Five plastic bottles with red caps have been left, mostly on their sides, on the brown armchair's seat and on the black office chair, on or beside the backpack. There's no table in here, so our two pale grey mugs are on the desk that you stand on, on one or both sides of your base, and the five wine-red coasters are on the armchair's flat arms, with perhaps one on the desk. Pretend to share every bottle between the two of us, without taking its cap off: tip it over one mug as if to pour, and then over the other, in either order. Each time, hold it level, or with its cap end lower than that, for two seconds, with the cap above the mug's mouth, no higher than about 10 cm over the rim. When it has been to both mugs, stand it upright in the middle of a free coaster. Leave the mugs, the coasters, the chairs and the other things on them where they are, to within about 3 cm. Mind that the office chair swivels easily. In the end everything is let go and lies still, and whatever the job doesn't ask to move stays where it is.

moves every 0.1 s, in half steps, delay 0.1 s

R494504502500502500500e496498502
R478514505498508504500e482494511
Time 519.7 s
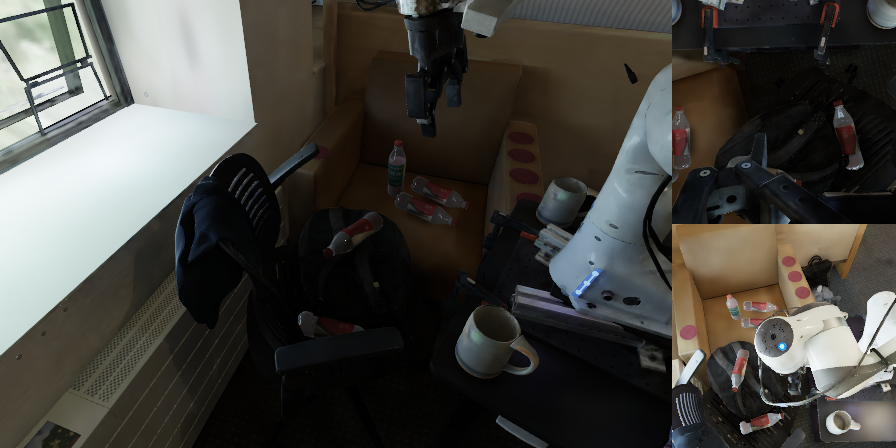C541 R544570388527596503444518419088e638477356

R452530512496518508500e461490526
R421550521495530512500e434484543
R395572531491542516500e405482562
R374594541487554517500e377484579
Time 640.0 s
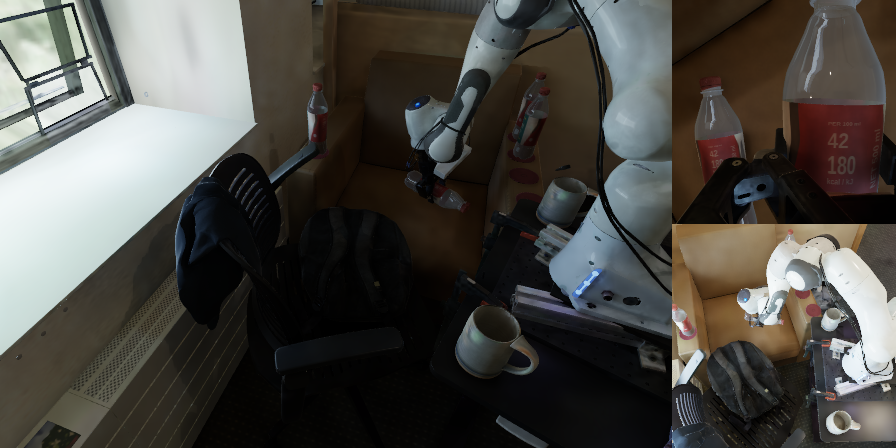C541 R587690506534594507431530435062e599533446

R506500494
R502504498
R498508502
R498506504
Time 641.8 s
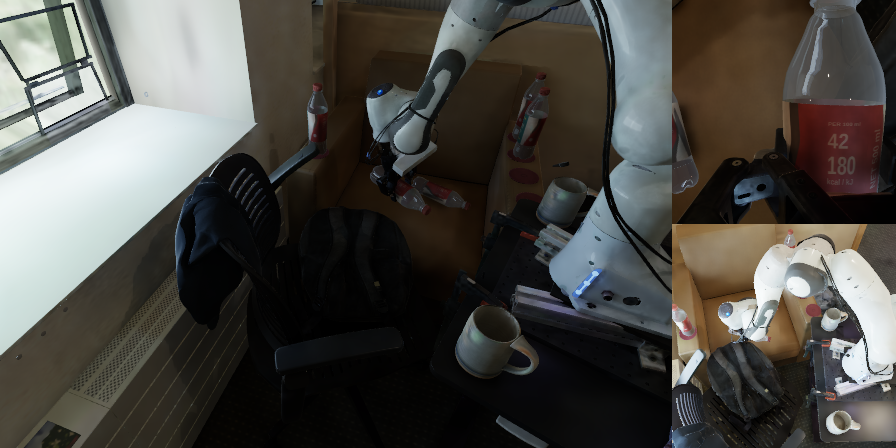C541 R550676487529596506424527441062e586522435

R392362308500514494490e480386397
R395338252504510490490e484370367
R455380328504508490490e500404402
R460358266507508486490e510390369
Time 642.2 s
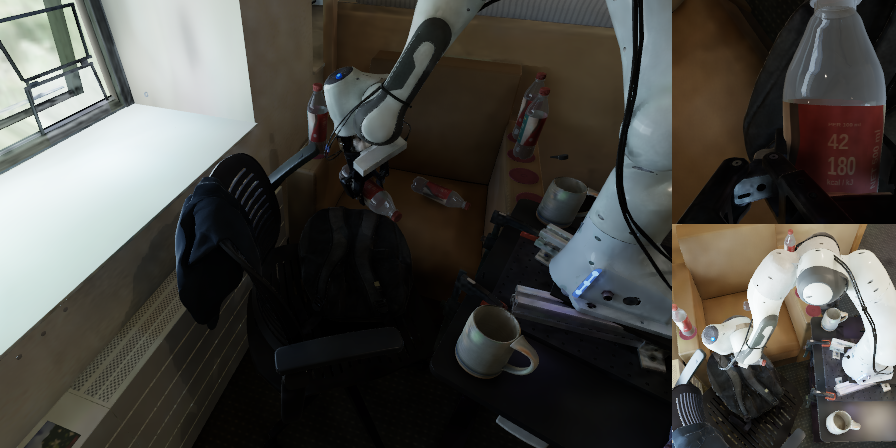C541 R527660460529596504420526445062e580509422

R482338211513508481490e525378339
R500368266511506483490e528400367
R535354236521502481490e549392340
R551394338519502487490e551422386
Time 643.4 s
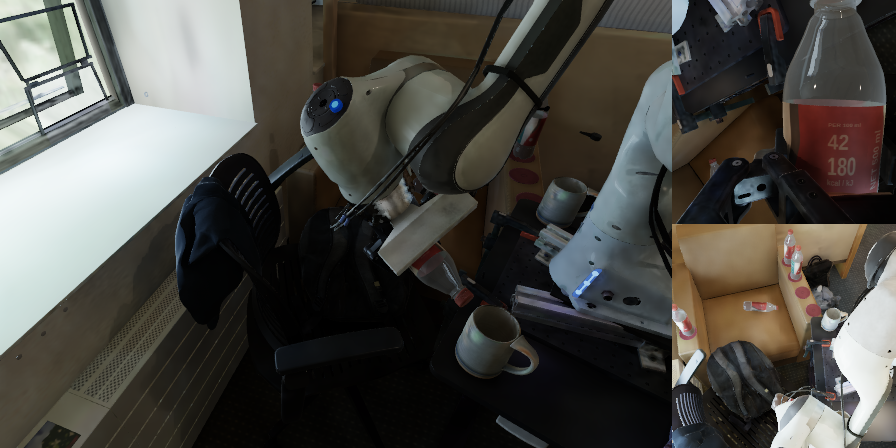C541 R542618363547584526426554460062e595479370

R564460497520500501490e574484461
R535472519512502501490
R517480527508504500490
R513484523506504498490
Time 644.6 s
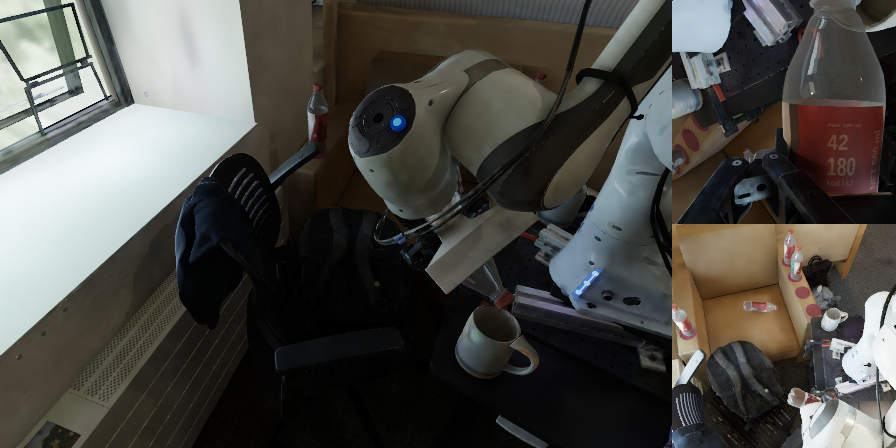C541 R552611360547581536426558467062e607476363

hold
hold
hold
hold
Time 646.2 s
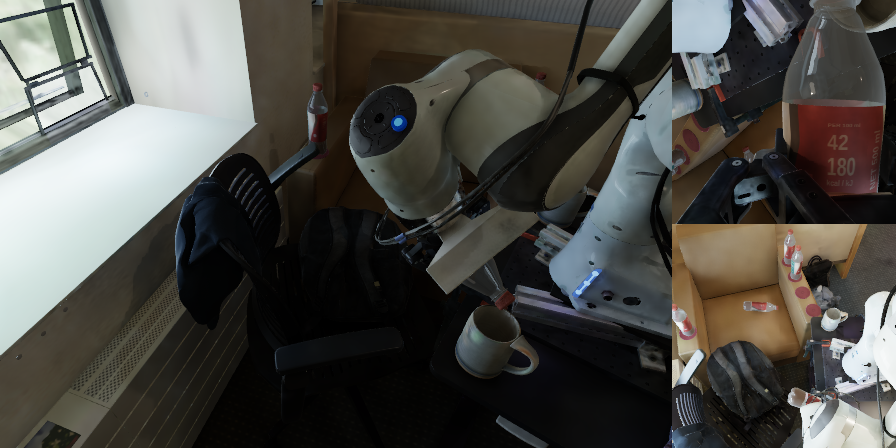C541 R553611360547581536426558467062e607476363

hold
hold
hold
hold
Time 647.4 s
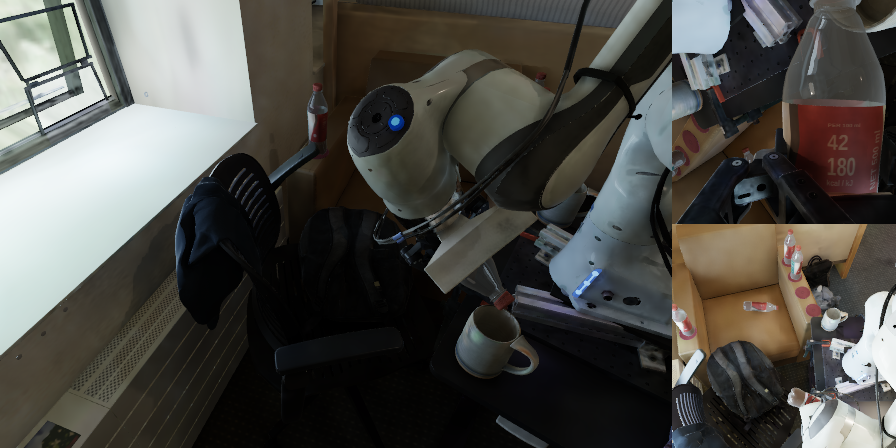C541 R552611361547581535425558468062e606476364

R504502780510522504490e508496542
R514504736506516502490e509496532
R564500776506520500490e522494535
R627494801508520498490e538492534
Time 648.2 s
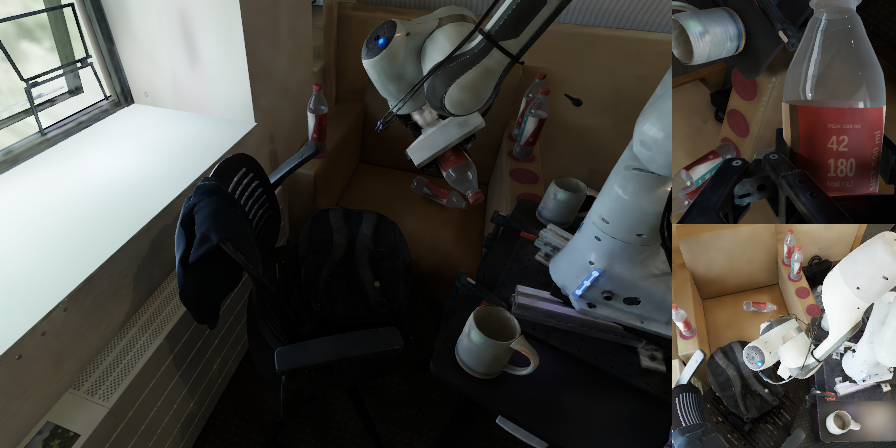C541 R570612433558578526421561493062e608476377

R757488655498514494490e566492495
R713488613498510494490e556492490
R740492582494512496490e559492483
R728496544492508496490e557494476
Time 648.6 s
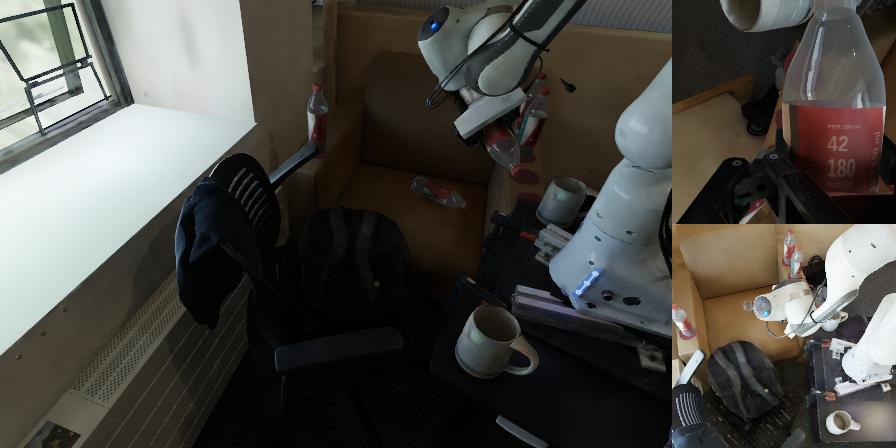C541 R603612456563575518423564501062e615475381

R717496521492506496490e553494470
R668498501492504500490e545494466
R592496490e529496465
R532494491500492502490
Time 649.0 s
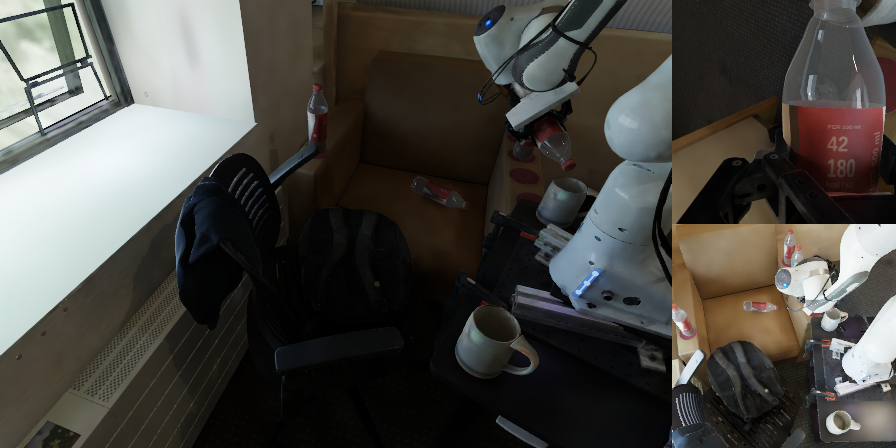C541 R634612461566574508425566506062e620475381

R502492494502488502490
R496492496502488502490
R496490496502488500490
R498490496502488500490
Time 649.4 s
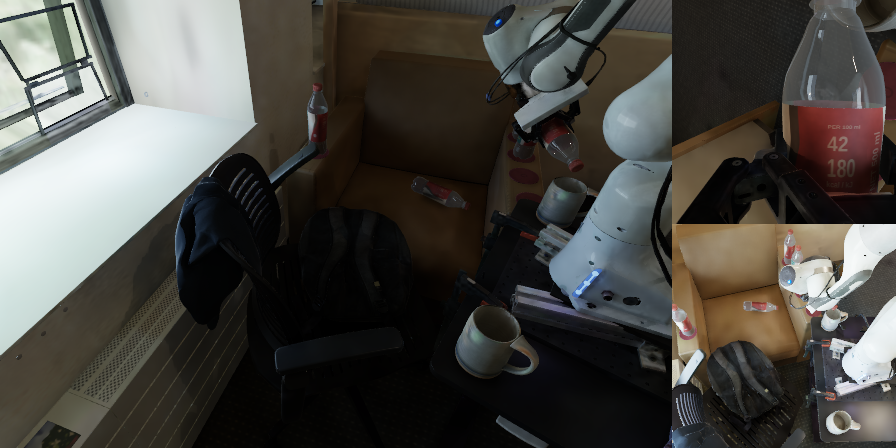C541 R637613460566575508425566505062e621475380

R498490494500490500490
R500492496500494502490
R502496498
R504498500
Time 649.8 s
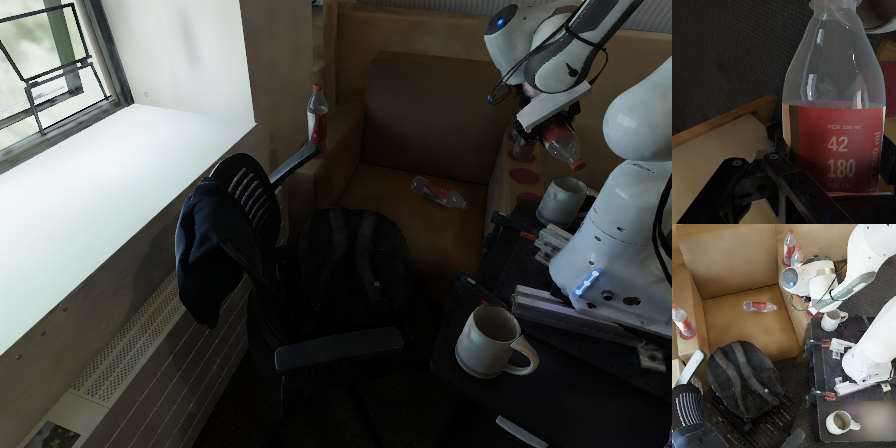C541 R636612460565575511424566503062e622474378

hold
hold
R500504502
R498504502
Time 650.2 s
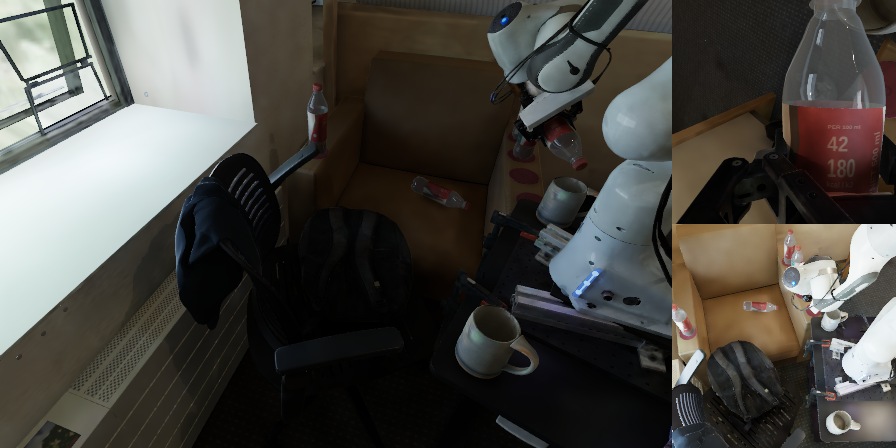C541 R636611459565575512424565502062e623474376

R498504502
R498504502
R500504502
R500504502
R500504502
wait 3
R500500504
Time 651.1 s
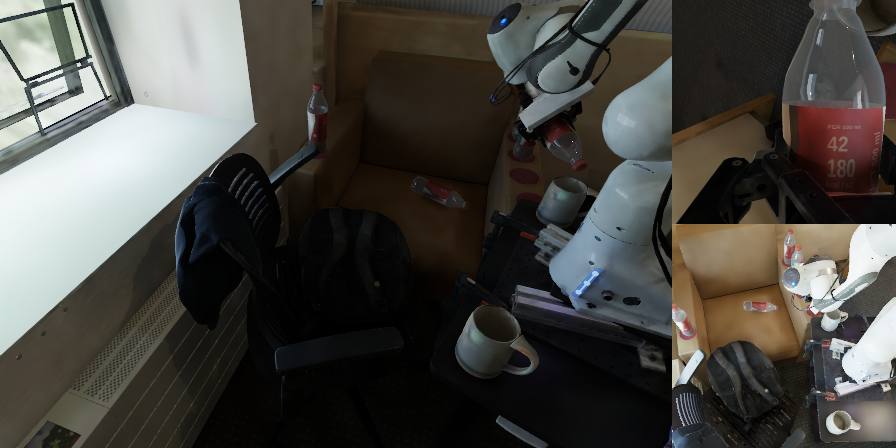C541 R636612459565575511424565502062e622474376

R500498504
hold
hold
hold
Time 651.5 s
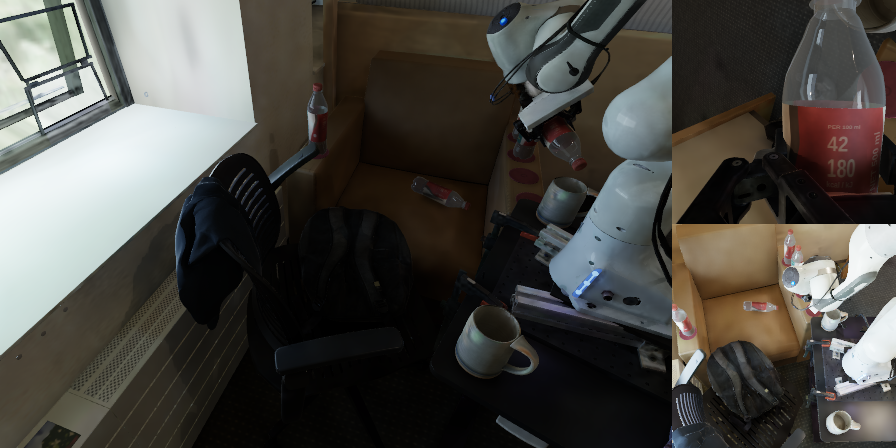C541 R636611460565575511424565502062e622474377

hold
hold
hold
hold
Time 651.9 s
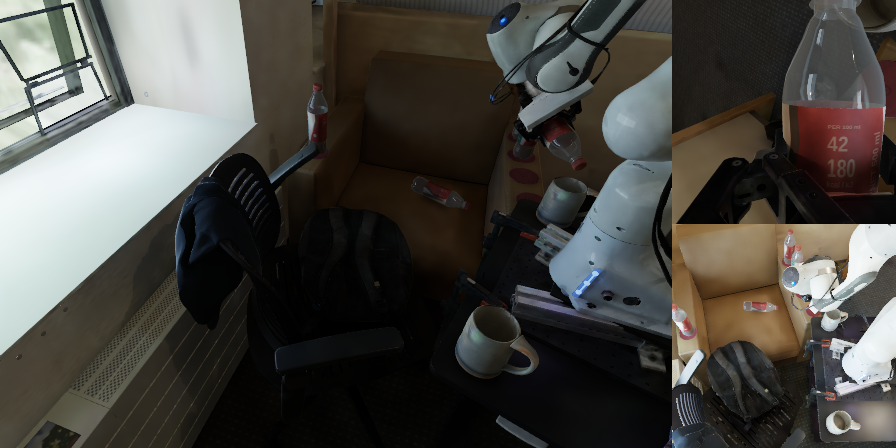C541 R636611460565575511424565502062e622474377

hold
hold
hold
hold
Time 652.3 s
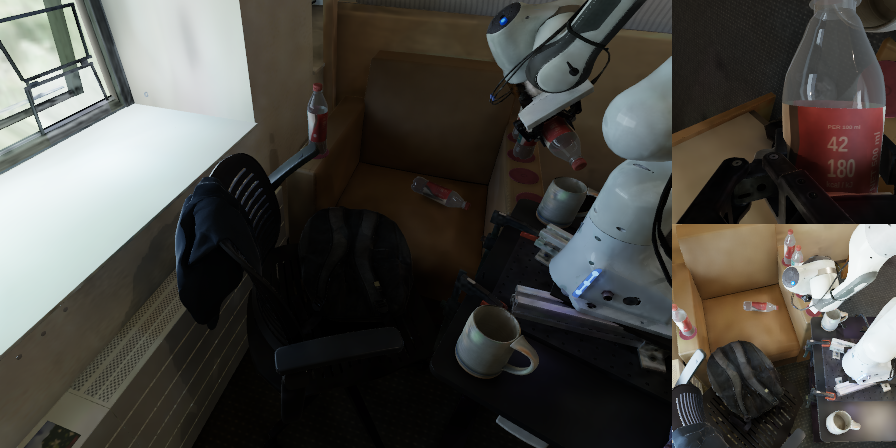C541 R636611460565575511424565502062e622474377

hold
hold
hold
hold
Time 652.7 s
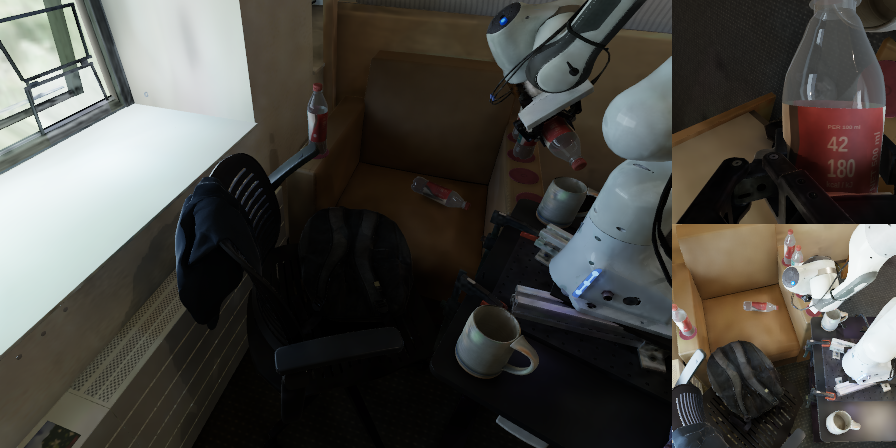C541 R636611460565575511424565502062e622474377

R502502500498498496490e498500508
R510504508490492490490e491502526
R523508517477482479490e482506555
R538512534462468466490e470514587
R548516554448458452490e455524622
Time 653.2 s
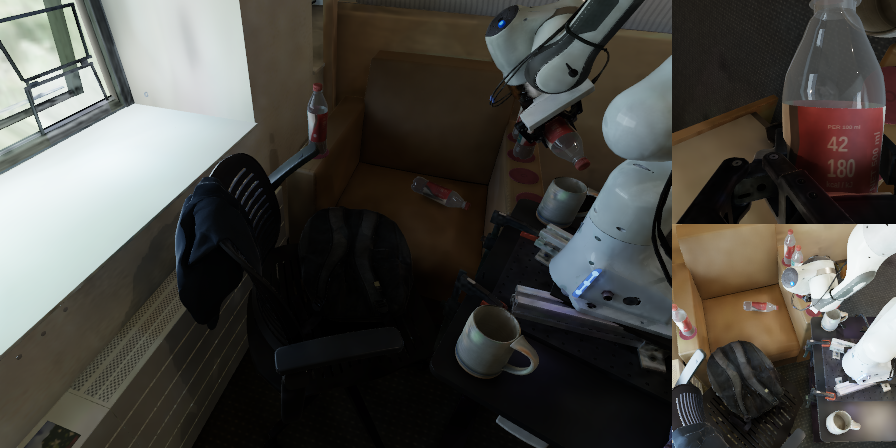C541 R638612460567573510427568496062e621475380

R553522570435450443490e441540653
R554528586425444433490e427560675
R552534602417440426490e414584688
R551538614410440418490e406608690
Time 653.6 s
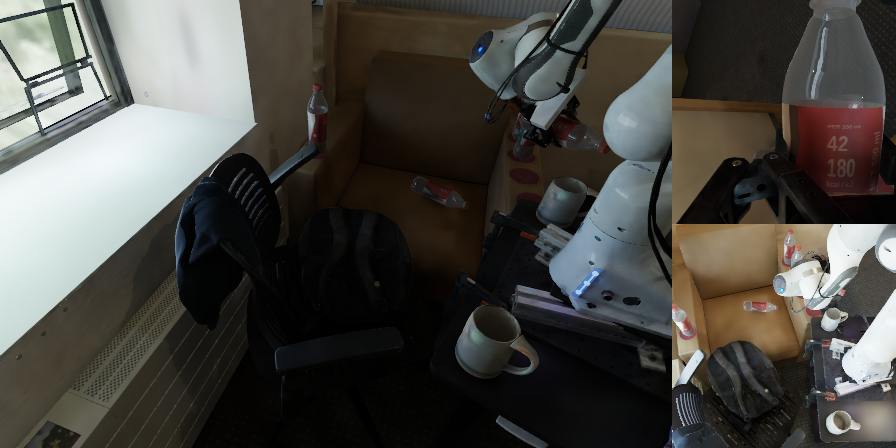C541 R647613467582556508451577459062e615479396

R545542622408444414490e400630684
R535544627408448410490e397650671
R521544627412452410490e396664653
R507544624416458410490e401672628
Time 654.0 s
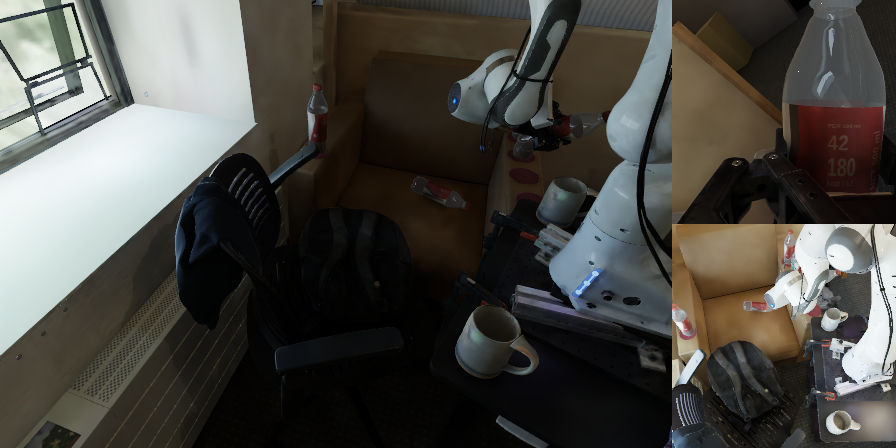C541 R655618482596525515497560420062e604494420

R493542614426462413490e410672604
R482538603436468419490e421664579
R476534587447474428490e432646557
R473526569459480442490e448620538
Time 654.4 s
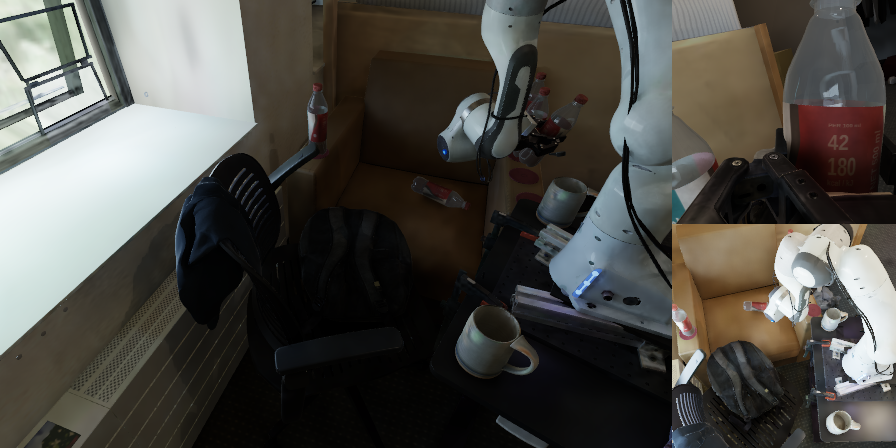C541 R656624495596494529530521407062e593515435

R476514551472486457490e461586522
R480504537485490473490e474552511
R485494525491494482490
R487488519496496490490
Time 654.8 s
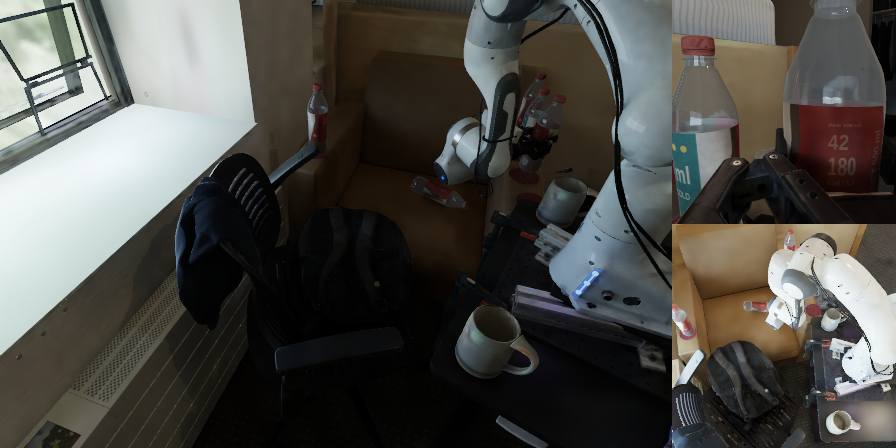C541 R654628501592482536537503407062e589527439

R489486515498496492490
R491488512498496492490
R490490508498496494490
R494496504
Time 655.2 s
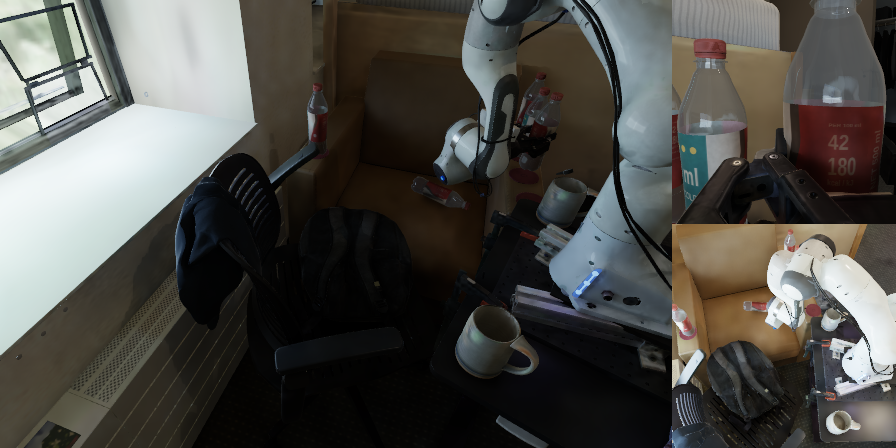C541 R654627503591479537538500407062e588528440

R496500502
hold
hold
hold
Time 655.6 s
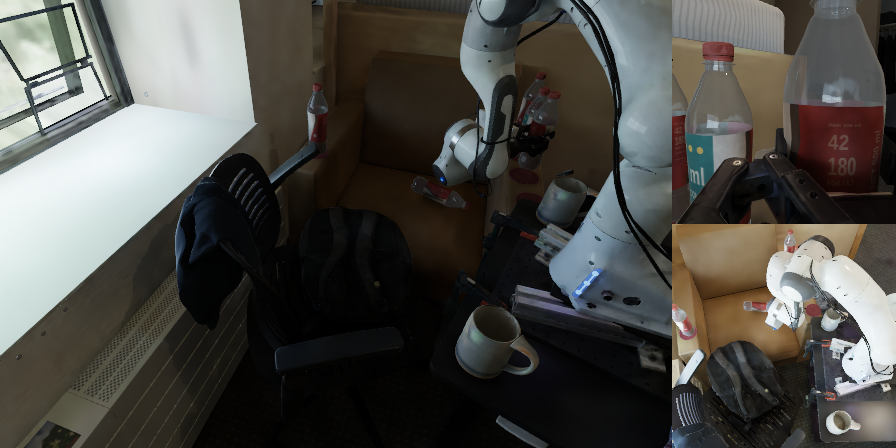C541 R652626503590478538539499408062e587529439

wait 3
R500506500
R500510500
R502520500
R502528498502500502490
R502528498
R502528498
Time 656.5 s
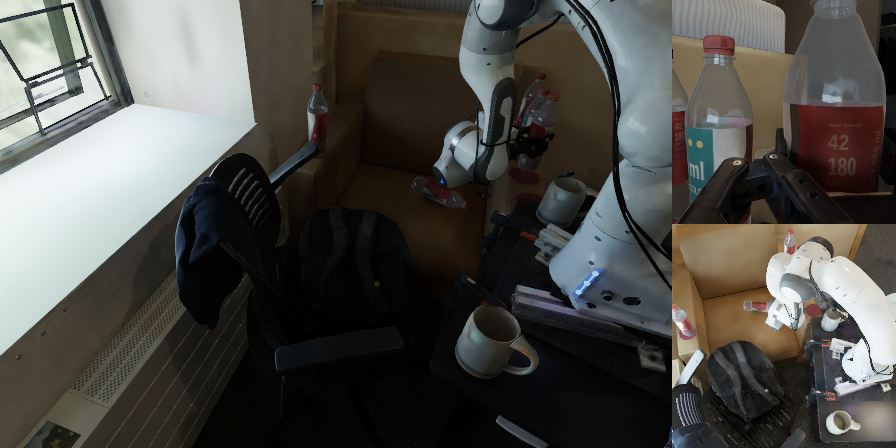C541 R653628504590478539539498408062e587530440

R502526498
R502526498
R502522496
R502522496
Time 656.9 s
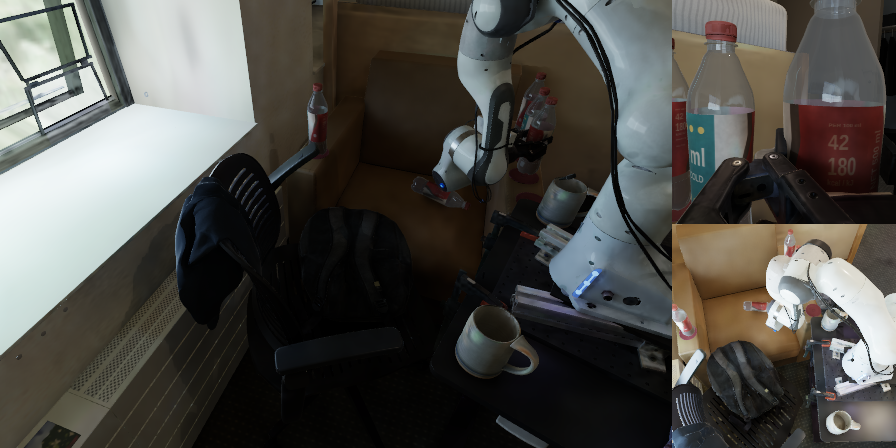C541 R653631504589477539540498408062e586533440

R502522494
R502520494504502504490
R502518494504502504490
R502514492504502504490
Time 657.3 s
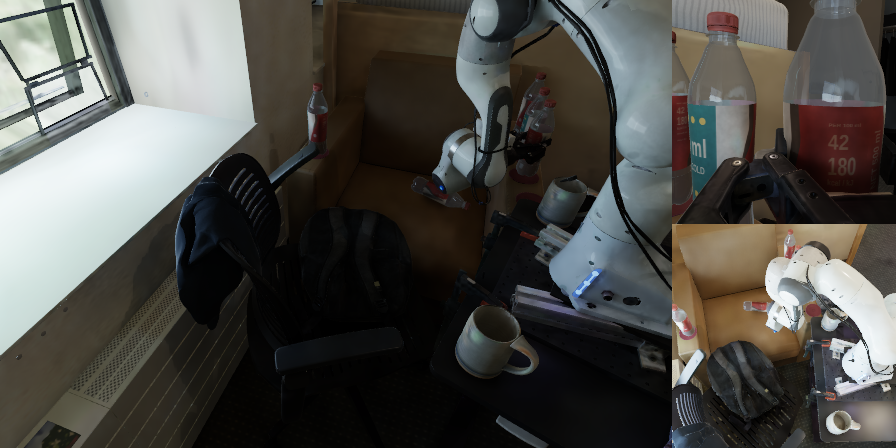C541 R653633504589477539540497408062e586535441

R502512492504502504490
R502508492504502504490
R502508492504502504490
R502506492504502504490
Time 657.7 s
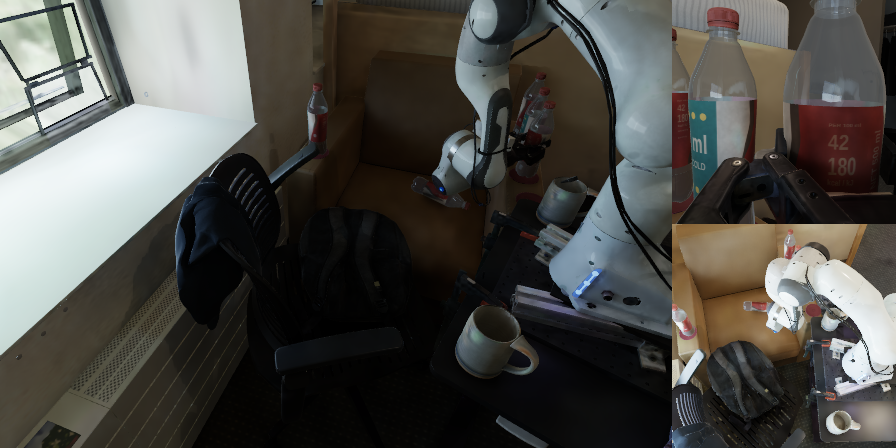C541 R653634504589477540540498408062e586536441

R502506492
R502504492
R504504494
R504502496
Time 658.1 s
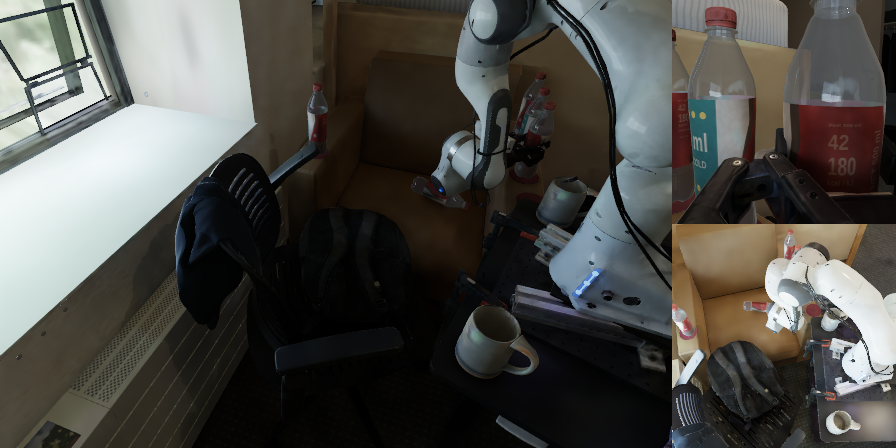C541 R652634504589478540541500409062e586536441

R504500498
hold
hold
hold
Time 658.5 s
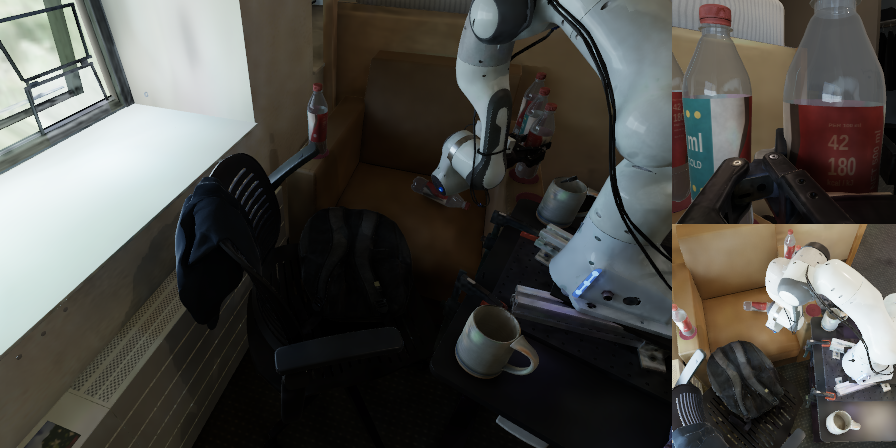C541 R653635503590478538539500408062e587536441

hold
hold
R498498498500500500528
R498498498500500500528
R498498498500500500528
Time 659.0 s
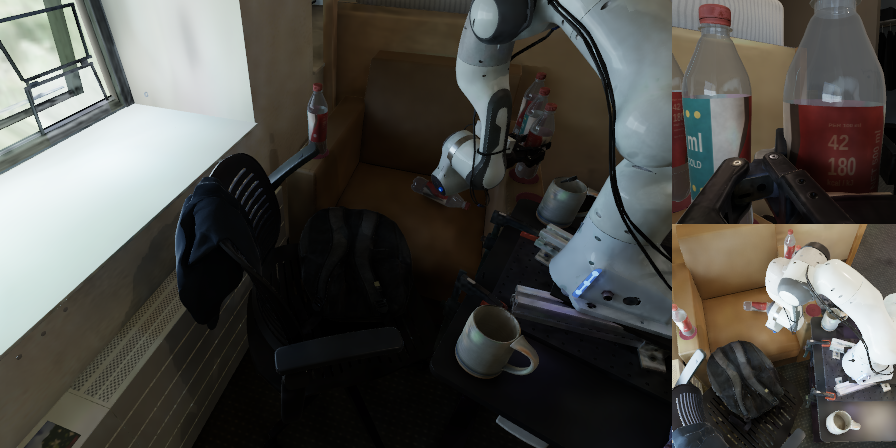C541 R653634503590478538539500408065e587536441

R498500500498500500520
R488502495498500500510
R476504489
R449502478
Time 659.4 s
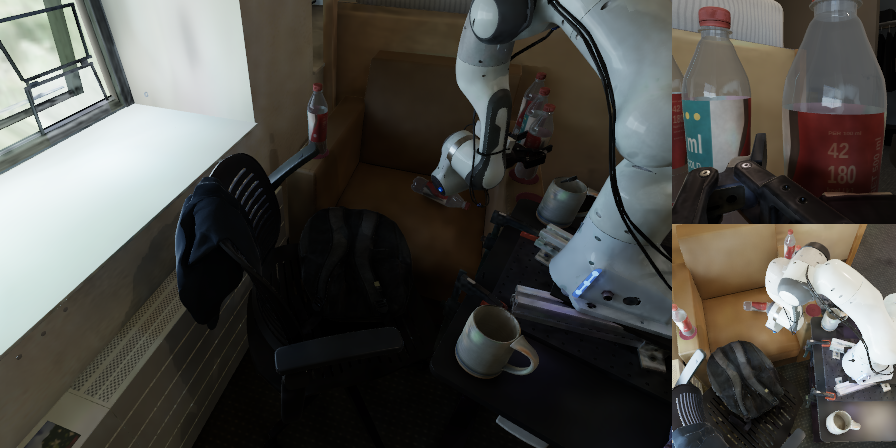C541 R652634503590478538539500408088e586536441

R427500471
R435498477
R427490477
R425480475
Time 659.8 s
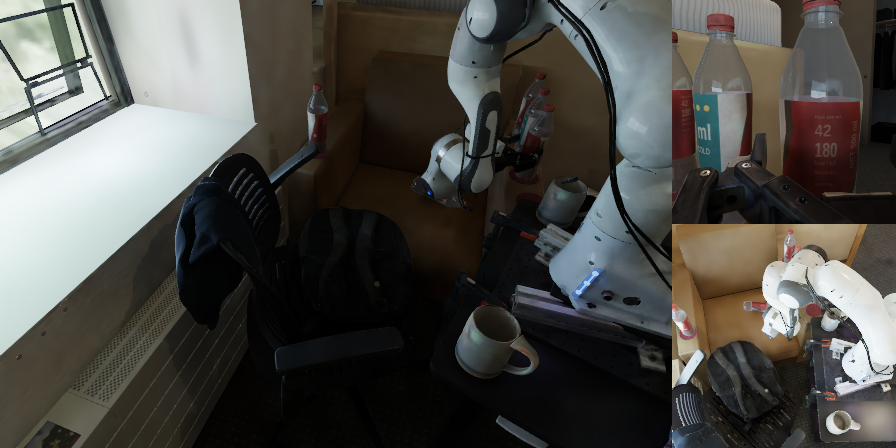C541 R644635499590478538539501408088e584536440

R425476473
R413454468
R406434464
R417416468
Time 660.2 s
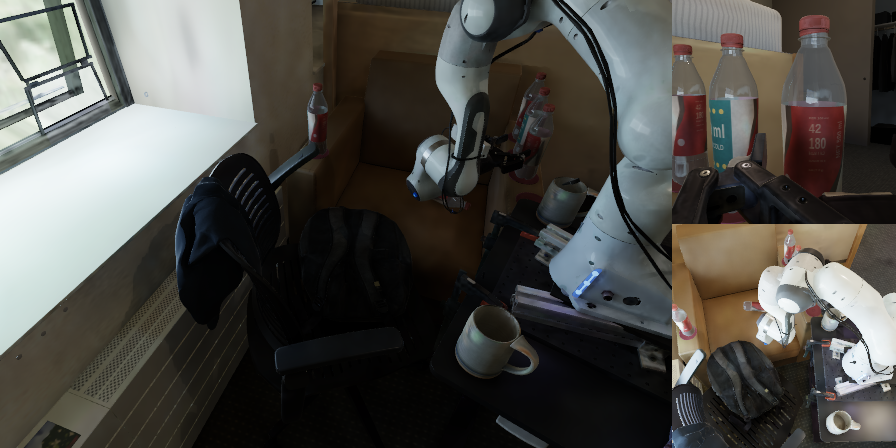C541 R632632495590477537539501408088e579534437

R433404471
R459414478
R481426483
R497452488
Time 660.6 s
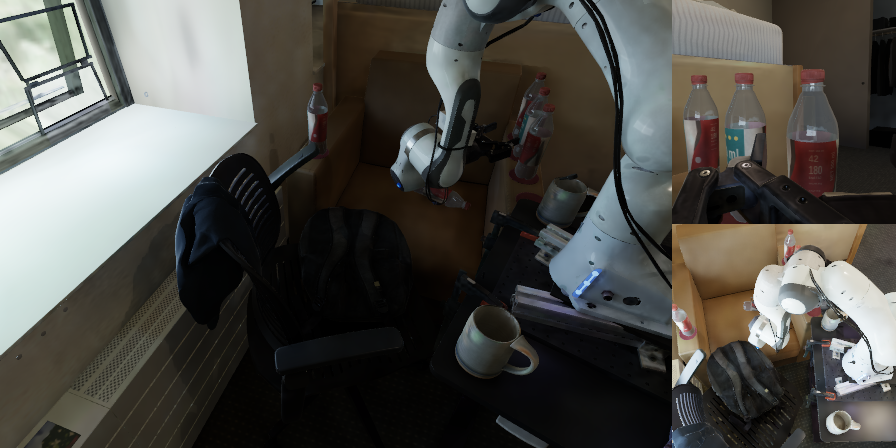C541 R621621491590477537539502408088e577526432

R504472492
R504486492
R502492494
R502494496
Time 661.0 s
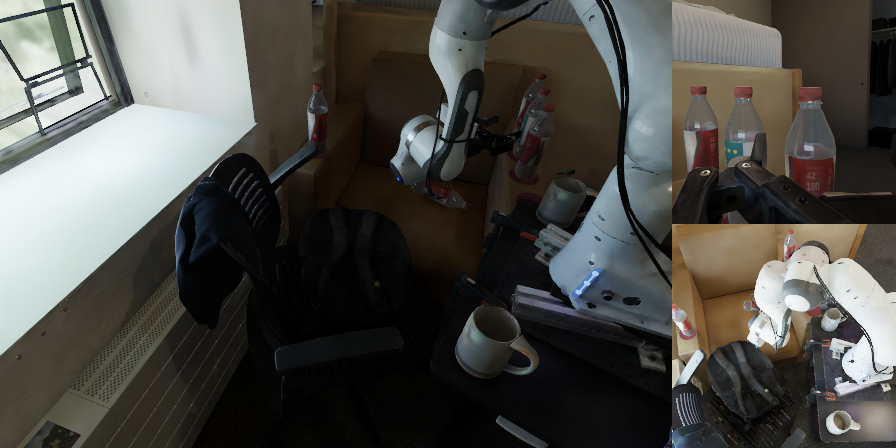C541 R621617491590477537538501408088e578522430

R500494496
R500494498
R498496500
hold
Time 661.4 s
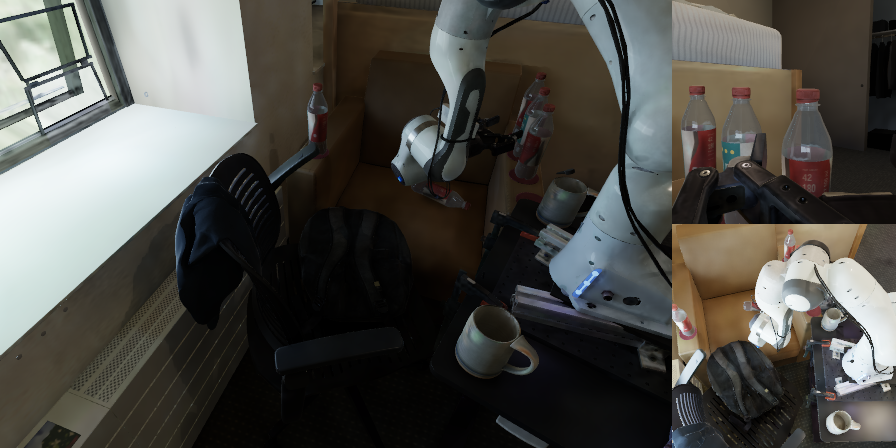C541 R621617490590477537538500408088e578521429

hold
R502504504
R502504504
R502502504
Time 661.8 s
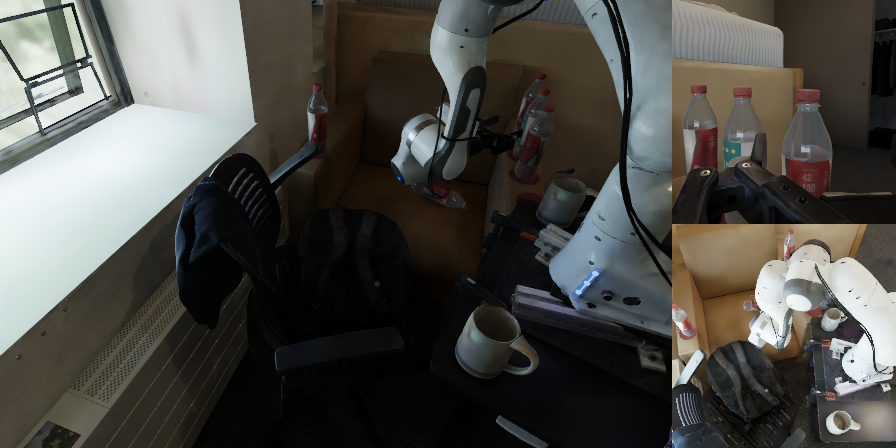C541 R621616490590478538539500408088e577520429

hold
hold
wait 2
R502510504500500504500e502504504
R506532506501504512500e506508510
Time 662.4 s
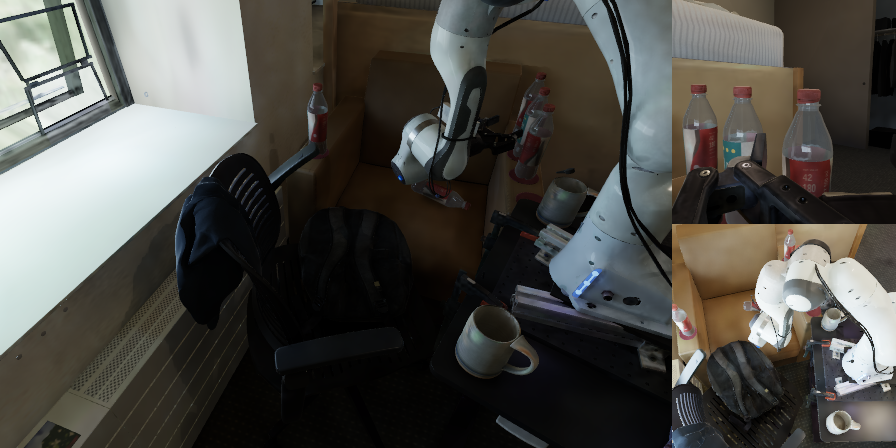C541 R621616490590478538539500408088e577520429

R513568511499508524500e515516521
R519606517500514538500e528526535
R523646521500522552500e542538550
R521682525505530566500e555552564
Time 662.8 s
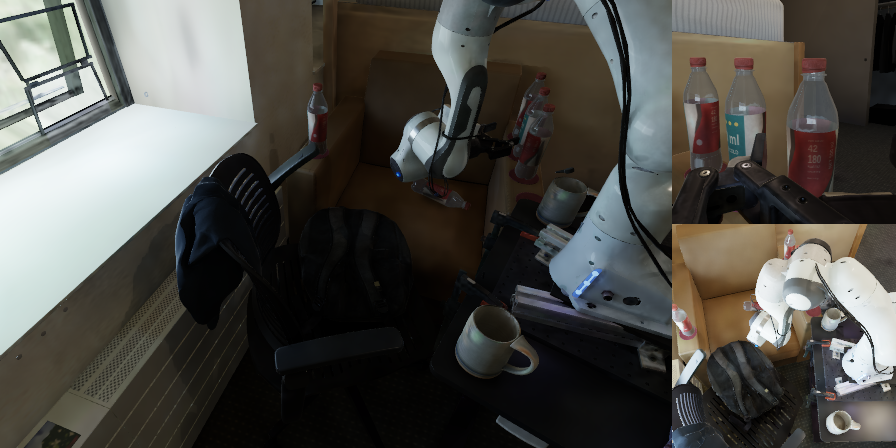C541 R621623491591487538539501408088e578520429

R511710530507536576500e567566573
R493726534512540586500e577576577
R476730543516544591500e585582576
R458724554520548595500e593586574
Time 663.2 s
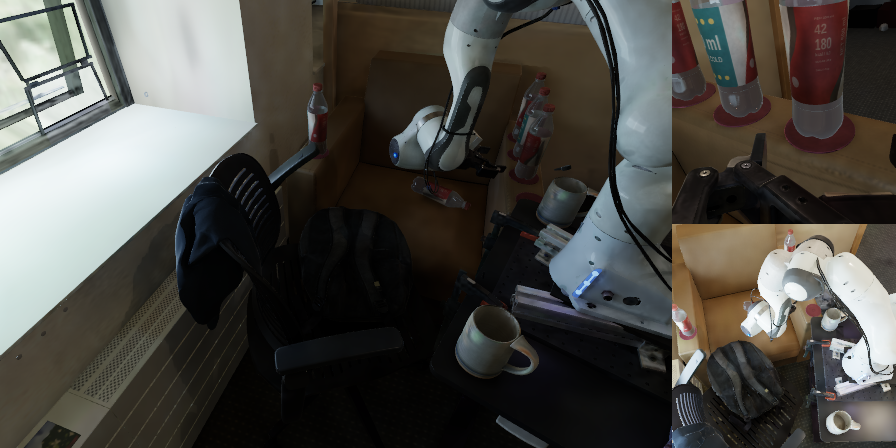C541 R623648496594522528526512404088e586525437

R445706568524552595500e599588568
R436684585528554595500e603590562
R432656599530554591500e604590554
R437628609532554587500e602588546
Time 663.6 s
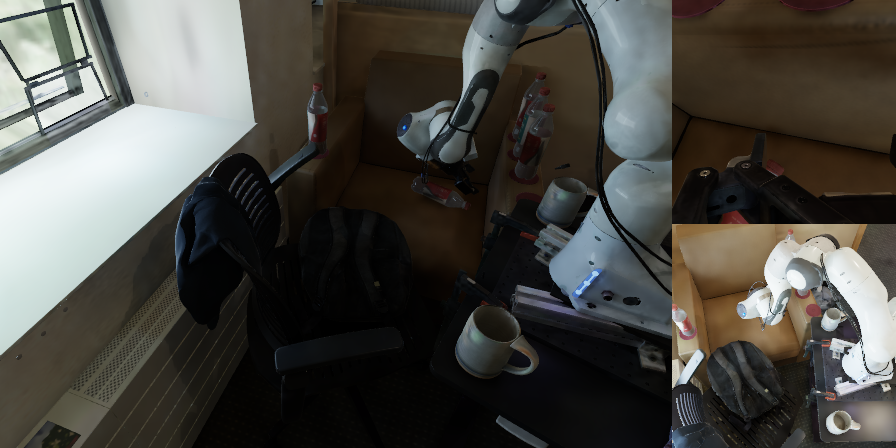C541 R614679508573567514492528404088e600533446

R445602612531552579500e598586536
R457578608531550571500e589580528
R468560597527544559500e577574521
R477546577522538547500e561564515
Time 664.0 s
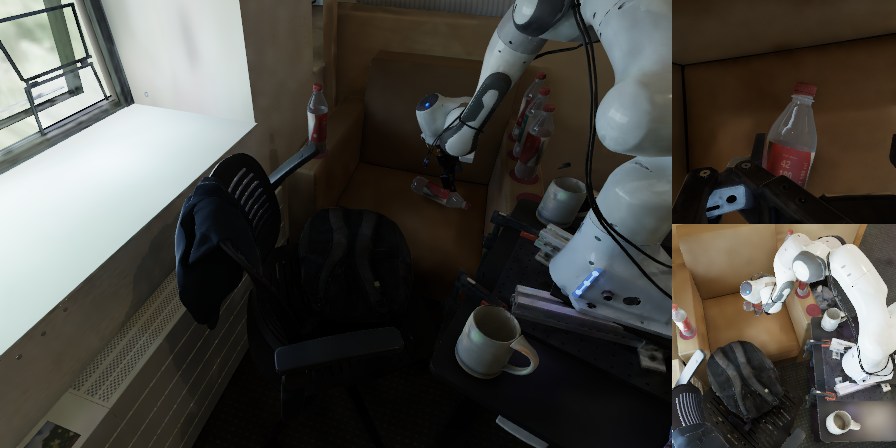C541 R607689525544589515461534414088e612541451

R486538553513530533500e544554510
R489534526507522520500e526544507
R492532508503516512500
R494532498500512508500
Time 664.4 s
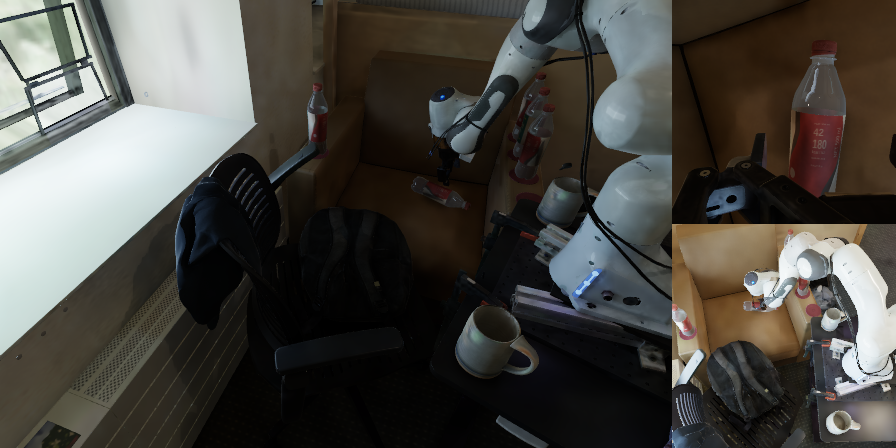C541 R605691535531593519448534421088e618545452

R498530494498512506500
R502528492498510504500
R504528494498510504500
R504526494496510502500
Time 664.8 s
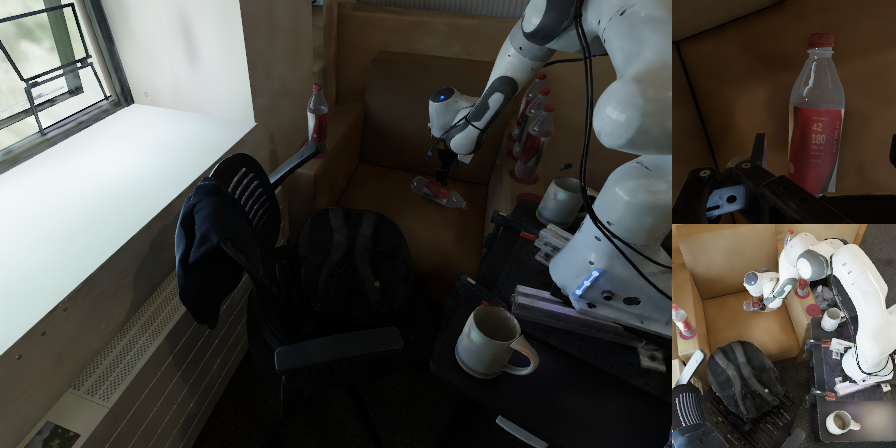C541 R604692535530593519446533422088e618546452

R504518496498506502500
R504510498
hold
R502496500
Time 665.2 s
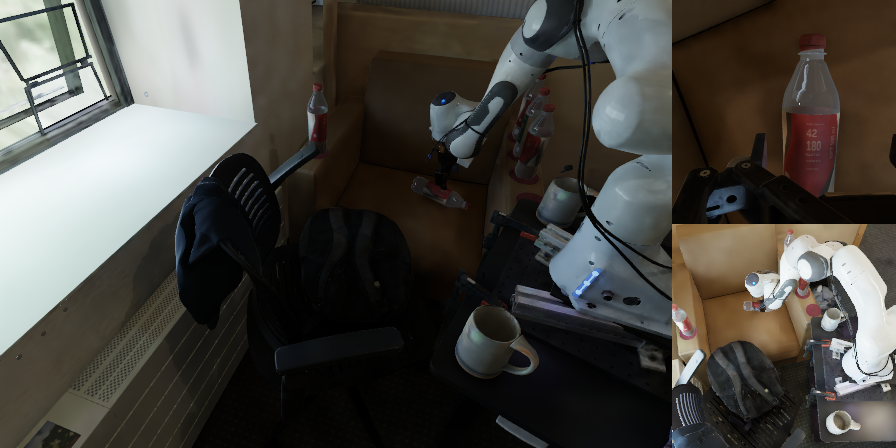C541 R604695534528594518443532424088e620549452

R500494500
R500494498
R502494498
R502496498
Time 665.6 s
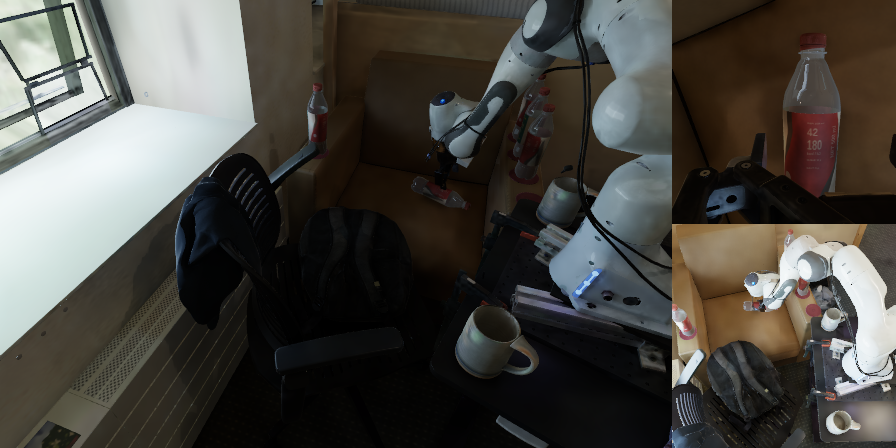C541 R604695534529594518443532424088e620549452

R502496498
R502496498
R502496498
R502496498
R500506504
R498516510
R497542522
R493566532
R496590538
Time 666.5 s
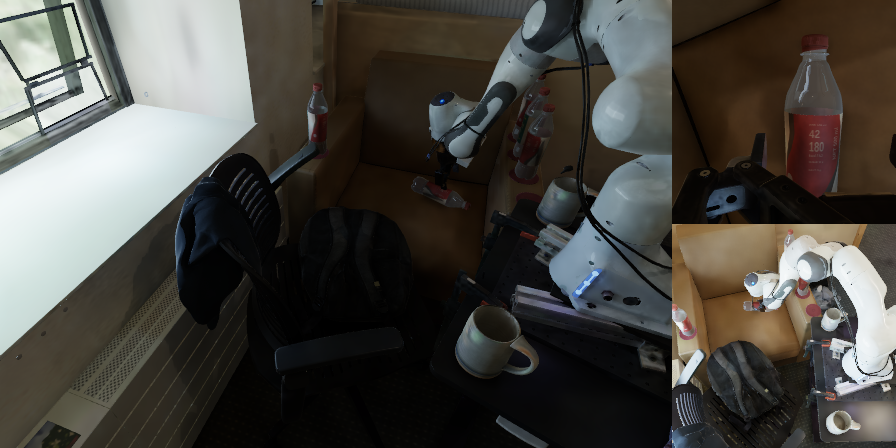C541 R604696535530594517443532424088e620551452

R500606538
R505604534
R509596532
R509580530
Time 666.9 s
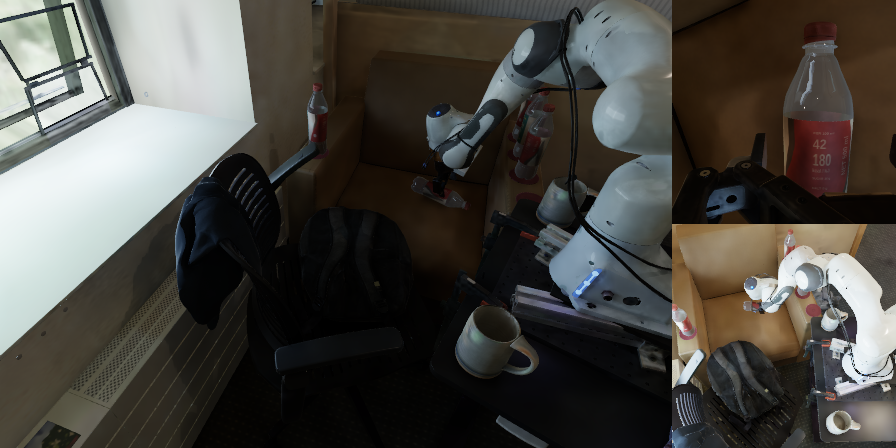C541 R606707538530594517443532424088e619564452

R507566528
R505554524
R503548520
R501542516
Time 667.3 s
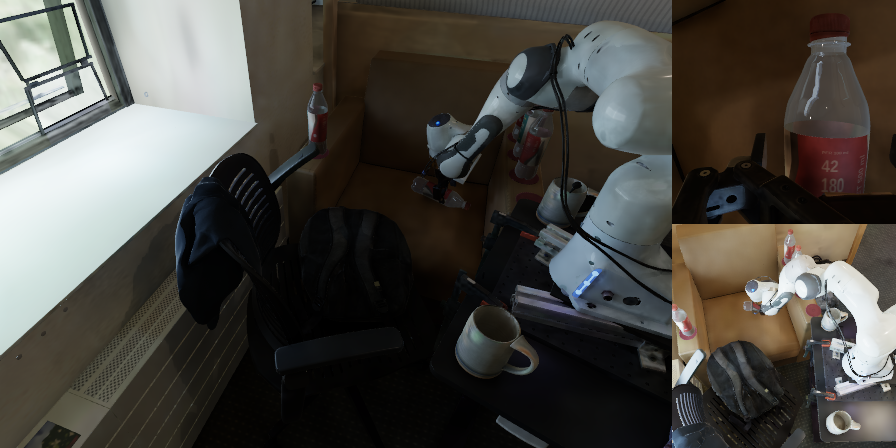C541 R608715540530594517443532424088e619574450

R501536514
R498530510
R498524508
R496520506
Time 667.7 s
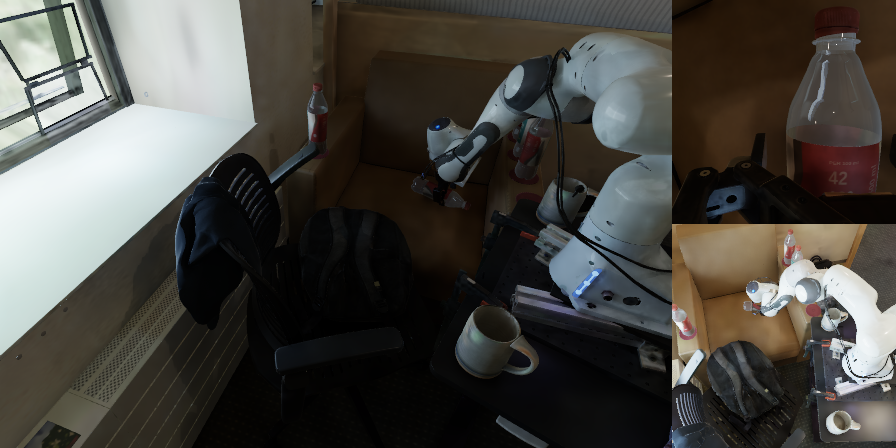C541 R608719541530594518443532424088e618580449

R496516506
R494514504
R494514502e486520493
R494514502498498502460
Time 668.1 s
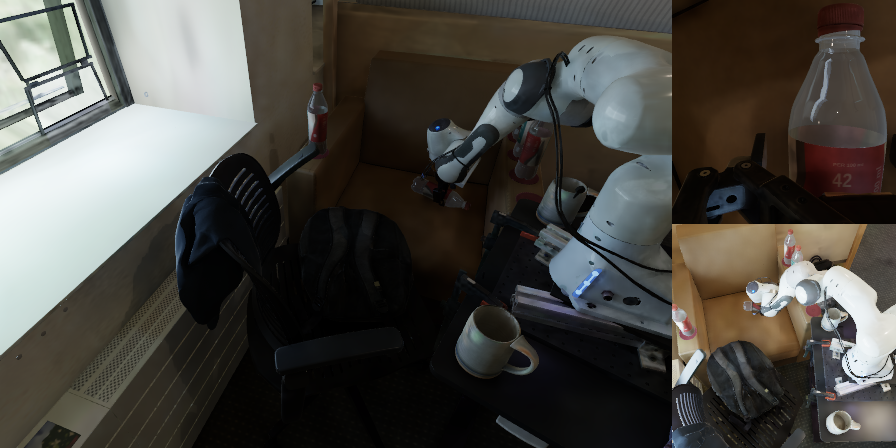C541 R608719542530594518443532424088e618581448

R498512502500498500460
R500508506502498500460
R502504504502498500460
R504502504502498500460
